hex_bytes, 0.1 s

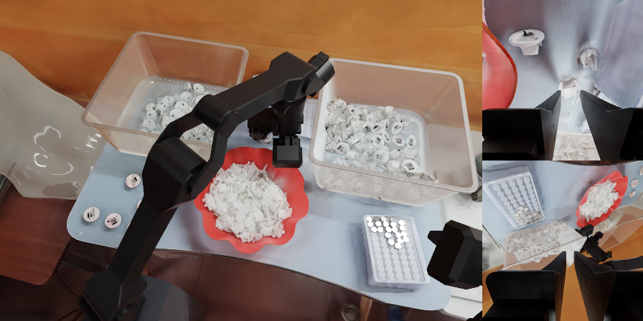R 260 395 106, -31 72 62, -89 -45 8, 10. L 103 609 396, 6 99 9, 5 -9 99, 25. Camera 636, 0 87 49, 100 1 0

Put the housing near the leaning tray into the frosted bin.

800800800800800800E077FE7FA82A800800800B7F
